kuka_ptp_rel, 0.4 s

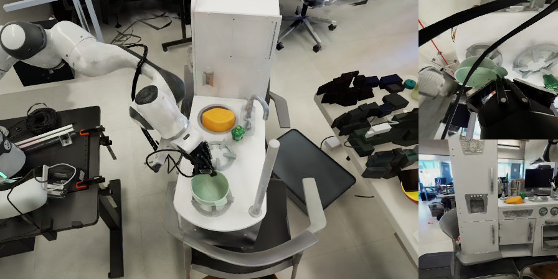R joints 28 62 -63 -86 73 141 -40, 778 -268 341, 48 -23 -85, 28 96 -10, 6. Camera 677 -799 1190, 10 61 -78, 99 -16 1

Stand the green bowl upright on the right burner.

PTP_REL {A1 -0.26, A2 0.15, A3 0.35, A4 0.09, A5 0.14, A6 0.06, A7 -0.13}
GRIP(0.0)
